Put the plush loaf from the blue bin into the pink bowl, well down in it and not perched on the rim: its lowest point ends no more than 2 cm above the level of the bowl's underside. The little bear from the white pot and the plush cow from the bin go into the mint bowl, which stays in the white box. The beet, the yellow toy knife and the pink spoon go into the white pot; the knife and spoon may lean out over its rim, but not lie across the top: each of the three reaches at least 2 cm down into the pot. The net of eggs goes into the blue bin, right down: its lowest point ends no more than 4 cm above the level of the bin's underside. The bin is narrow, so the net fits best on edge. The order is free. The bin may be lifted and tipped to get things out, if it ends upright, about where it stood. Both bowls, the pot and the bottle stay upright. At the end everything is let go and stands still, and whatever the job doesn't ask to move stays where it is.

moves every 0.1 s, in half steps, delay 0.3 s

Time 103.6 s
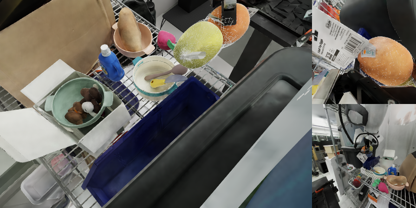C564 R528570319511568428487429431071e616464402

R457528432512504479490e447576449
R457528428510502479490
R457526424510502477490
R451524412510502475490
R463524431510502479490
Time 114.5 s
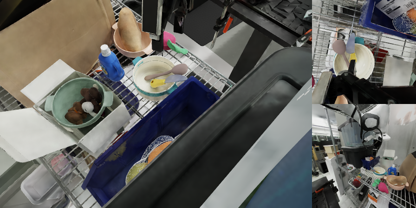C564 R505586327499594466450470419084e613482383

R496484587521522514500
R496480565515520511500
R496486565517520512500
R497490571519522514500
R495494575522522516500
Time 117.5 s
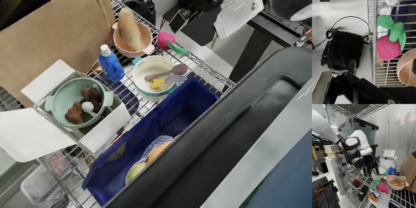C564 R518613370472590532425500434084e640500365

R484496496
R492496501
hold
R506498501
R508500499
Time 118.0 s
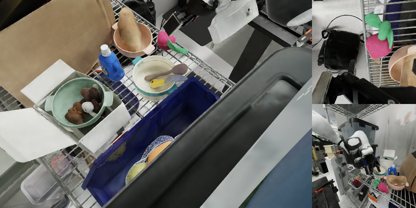C564 R513612367469590532424497435084e639502364

R508500499
R506500499
R506498499
R504498500
R504498500
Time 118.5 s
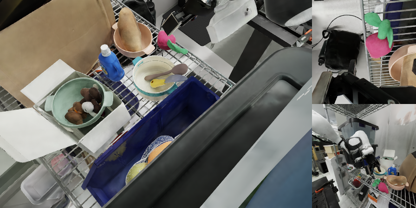C564 R513612367470590532424497435084e638503364

R504498500
R504498500
R504498500
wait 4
R493528509500498500493
R483554516500496500493
R477568516500496500495
R468578519498494502500
R461576514498492502500
R459572508496492504500
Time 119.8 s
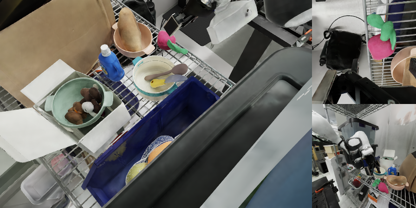C564 R514615368471590533424499435077e638503364

R462558502496494504500
R466550499496494504500
R468546497496494504500
R470542497496494502500
R472542497496494502500
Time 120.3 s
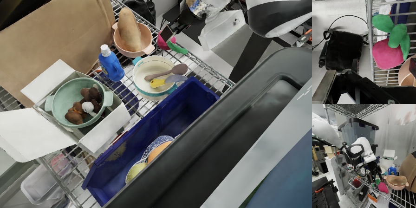C564 R512624373471590533424499435077e632507363

R472540499496494502500
R472540499496494504500
R472540499496494504500
R474536497496494504500
R478530496496494502500
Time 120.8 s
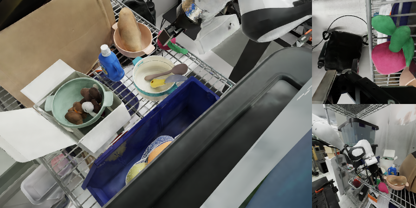C564 R510628373471590533424500435077e629510363

R477526494496494502500
R479524494496496502500
R481522494496496502500
R482522496496496502500
R484520498496496502500
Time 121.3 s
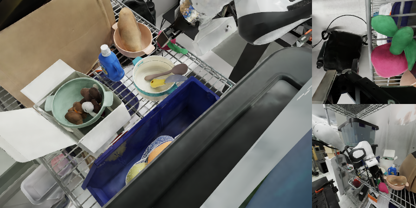C564 R509630374471590533424499434077e628512363

R488514499
R492508499
hold
R502498496
R504496498
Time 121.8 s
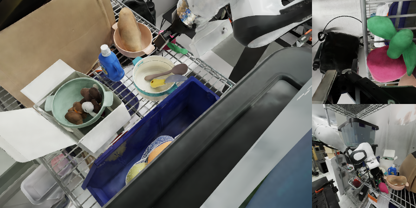C564 R507633374469590531425498433077e626514363

R504496500
R504496500
R504496502
R504496502
R504496502
R504496502
R504496502
R504496502500500500460
R504496502500500500460
R504496502500500500460
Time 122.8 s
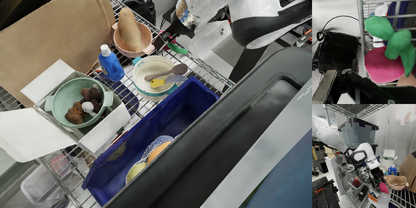C564 R506634373469590531426497433077e626515363

R504496502500500500460
R504498502500500500460
R504498502500500500460
R502498500500500500460
hold
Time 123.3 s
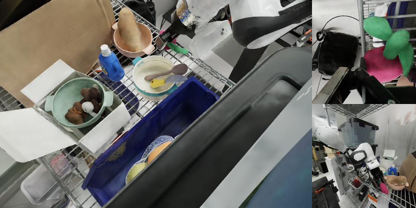C564 R506633373469590531426497433056e626514363

hold
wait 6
R498454500
R498408500
R499372490497496494490
R508358481495494486490
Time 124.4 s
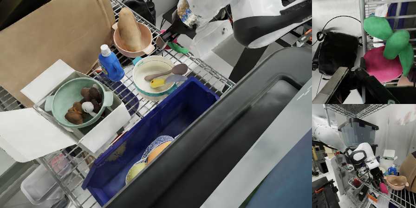C564 R506632373468590531426497433056e627512363

R506390461489486473490
R503426445484480463490
R494460432482474460490
R479476424480472458490
R472488416480470458490
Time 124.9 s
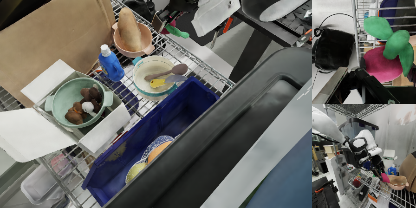C564 R504612369470592526429497429056e629502366

R470492414478470458490
R470492413480468458490
R470492413480468460490
R470492414482468460490
R470494416482470460490
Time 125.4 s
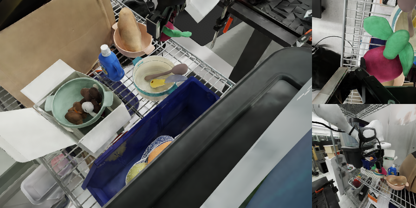C564 R502607356491599508443501418056e615494374

R470512422484470461490
R467534429488470463490
R473570450495478472490
R479600468502486482490
R490614483507492489490
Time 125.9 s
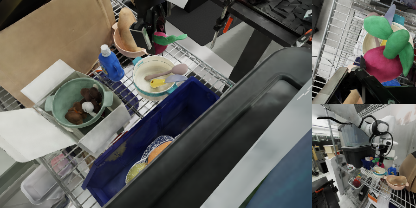C564 R498601339514599491461497408056e598498382

R501610486509496493490
R505594487507498493490
R505568491508500495490
R502558496506502495490
R502552498506504495490
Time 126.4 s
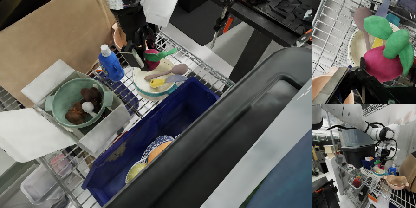C564 R495612335523597490468497405056e586512386

R502552498506504495490
R504554498506504495490
R504556498506504495490
R504558500506504495490
R504558500506506495490
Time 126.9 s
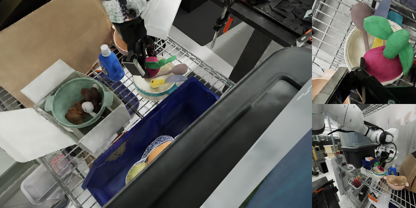C564 R494617334523597491470498405056e585517386

R504552500506506495490
R504544500506506495490
R506538499506506495490
R506536499506506495490
R508536499506506495490
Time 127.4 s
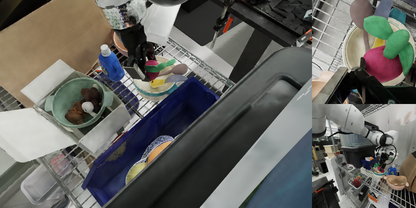C564 R494620334523597491471498404056e584520387

R508536499506506495490
R508532499506506495490
R506520497
R502504496
R500494496
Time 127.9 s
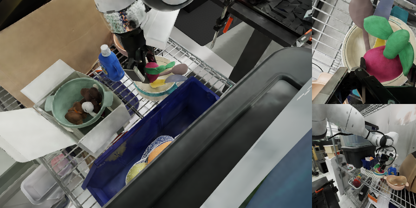C564 R494623334524597491469499405056e583523387

R500490498
R500492500
R500496504
R503498506
R503498506
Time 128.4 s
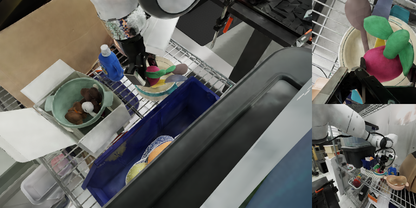C564 R495625333525596492468500405056e582526388

R503498506
R503498506
R503498506
R503498506500500500515
R502498504500500500515
R502498504500500500515
R502496500500498500508
R502496500
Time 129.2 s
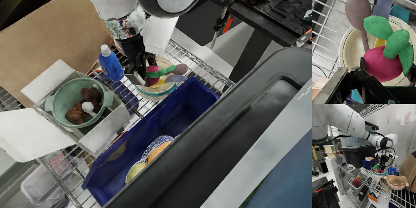C564 R495625333525596492468501405059e582526388

hold
hold
hold
hold
hold
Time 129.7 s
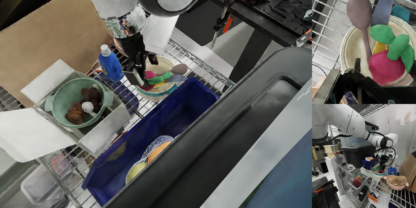C564 R495625333525596492468501405070e582525388

hold
R492470501
R488440503
R484412506
R485396507
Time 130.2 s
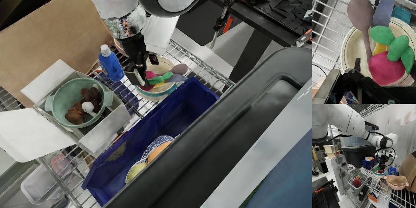C564 R495625334525596492468501405070e582525388

R493384513
R502380518
R514376523
R527374526
R535372525
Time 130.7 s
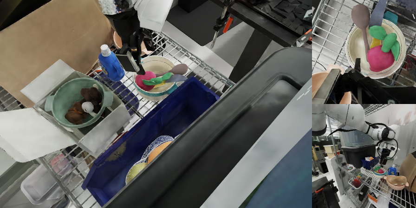C564 R492606334525597492469500405070e583515389

R539372526
R532412519
R521452514
R513486509
R505506508
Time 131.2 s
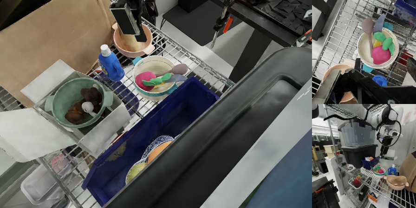C564 R495584338525597492469500405070e588502389

R501508506
R496504502
R494500501
R494498499
R494500499
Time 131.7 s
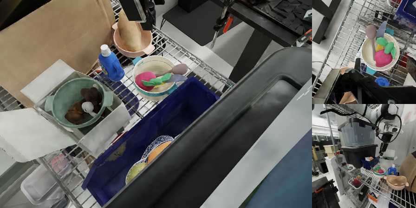C564 R498580339526596492468501405070e591497389

R494502499
R496502498
R496502498
R496502496
R496502496
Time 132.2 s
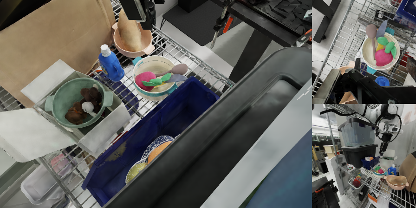C564 R498580339526596492469501405070e591497389

R496502496
R496502496
R496502496
R496502496
R496502496
R496502498
R496502498
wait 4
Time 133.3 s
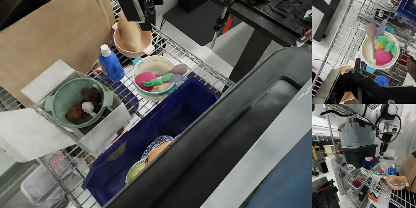C564 R498580339525597493469501405070e591497389

done
